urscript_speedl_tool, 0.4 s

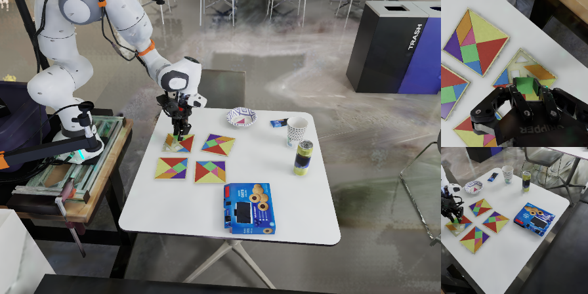R -188 874 1092, -23 96 -18, -54 3 84, 41. Camera 920, 0 65 76, 100 0 0

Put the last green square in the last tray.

speedl(in_tool([0.015, -0.011, 0.052, 0.01, 0.05, -0.13]), a=5)
rq_move(144)
